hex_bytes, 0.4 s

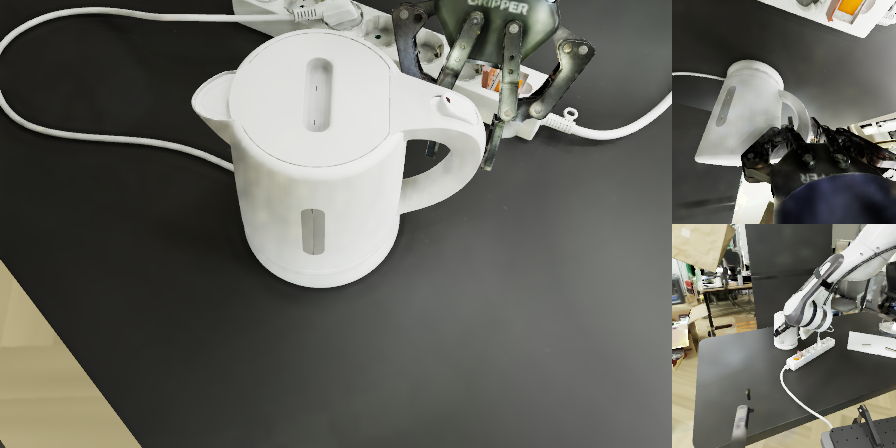R 92 423 272, -17 77 -62, 97 1 -25, 37. Camera 539, 0 90 44, 100 0 0

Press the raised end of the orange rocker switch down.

8E080B5F781B8B7828937
